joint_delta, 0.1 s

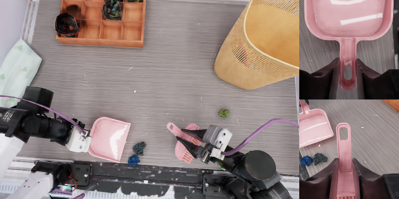R joints 35 33 25 -7 -27 -3, 168 -93 196, 44 87 -23, 88 -47 -7, 22. L joints -3 66 46 -74 33 100, 154 233 100, -9 -54 -84, -98 20 -3, 25. Camera 161 -1 751, 18 1 -98, 7 -100 0

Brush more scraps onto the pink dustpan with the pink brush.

R479539538419551509478 L549558573446517545475
